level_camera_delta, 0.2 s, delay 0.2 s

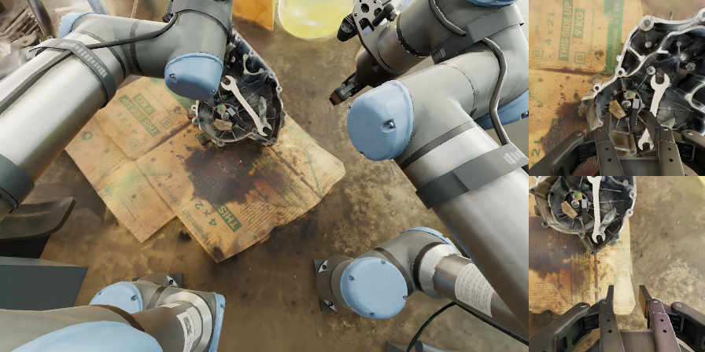R 190 429 374, -18 94 28, 76 -5 65, 33. L -121 487 465, -17 94 28, 65 -11 76, 46. Camera 755, 3 93 37, 100 -3 0

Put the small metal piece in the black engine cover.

done
